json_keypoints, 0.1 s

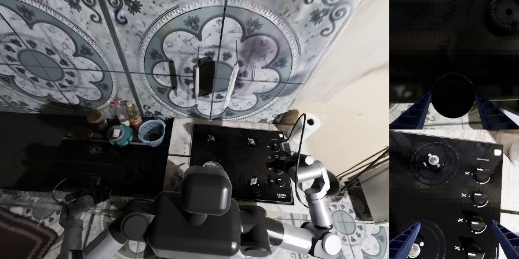R 357 -410 245, 57 9 -82, 17 -99 0, 103. L 163 542 23, 50 0 -86, 0 -100 0, 67. Camera -98 5 1267, 51 3 -86, 8 -100 1
{"right": {"points": [288.7, -421.4, 343.3, 346.9, -349.4, 245.2, 367.3, -471.1, 245.5]}, "left": {"points": [102.5, 541.7, 126.8, 163.3, 499.0, 23.1, 162.9, 585.5, 23.3]}}

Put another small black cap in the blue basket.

{"right": {"points": [288.5, -421.7, 343.0, 346.7, -349.5, 245.0, 367.2, -471.2, 245.2]}, "left": {"points": [102.6, 540.8, 146.8, 162.9, 506.2, 43.0, 162.7, 575.9, 43.0]}}
